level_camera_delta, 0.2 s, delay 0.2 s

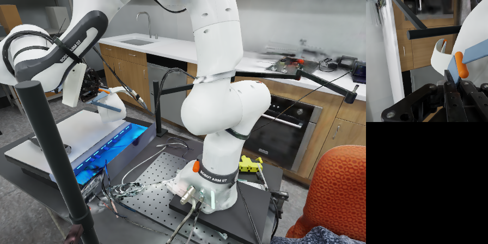R -303 311 750, 55 47 69, -33 88 -34, 5. Camera 634, 0 53 85, 100 0 0

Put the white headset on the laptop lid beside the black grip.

R432511517500480497496
